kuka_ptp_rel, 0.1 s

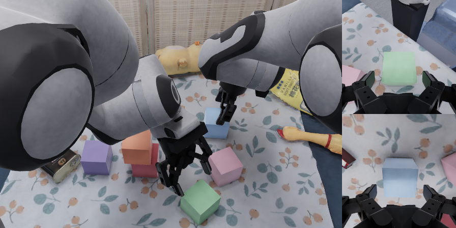R joints 15 22 -1 -121 21 144 42, 569 -92 94, 0 21 -98, -100 2 0, 85. L joints -20 10 -4 -141 -43 126 100, 326 -20 98, -44 -42 -80, -69 73 0, 85. Camera -56 23 804, 65 3 -76, 6 -100 1

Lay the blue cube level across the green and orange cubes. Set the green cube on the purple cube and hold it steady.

L: PTP_REL {A1 -0.07, A2 0.11, A3 0.01, A4 -0.03, A5 -0.09, A6 0.14, A7 0.06}
